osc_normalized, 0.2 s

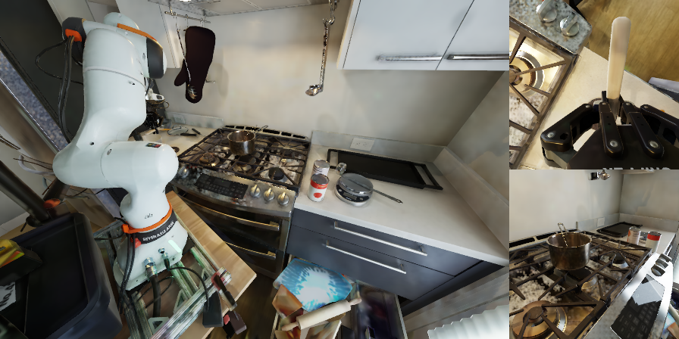R 242 604 194, -13 -15 -98, -76 64 0, 15. Camera -13 -456 570, 58 56 -59, 68 -73 -2

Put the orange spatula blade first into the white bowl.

[-0.122, 0.126, -0.020, -0.036, 0.017, 0.203, 1.00]
